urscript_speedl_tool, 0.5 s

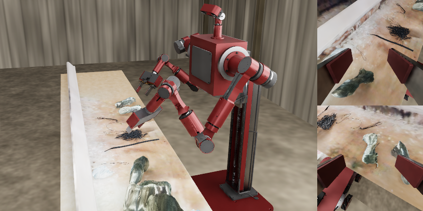R -110 730 2268, -53 70 -47, -67 -1 74, 92. L -115 659 1509, -49 75 45, 64 -4 76, 62. Camera 855, 0 34 94, 100 0 0

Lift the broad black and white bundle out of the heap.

speedl(in_tool([0.000, 0.000, 0.000, 0.00, 0.00, 0.00]), a=5) # right
rq_move(0) # right
speedl(in_tool([-0.356, -0.217, -0.159, 0.84, 0.23, -0.93]), a=5) # left
rq_move(88) # left
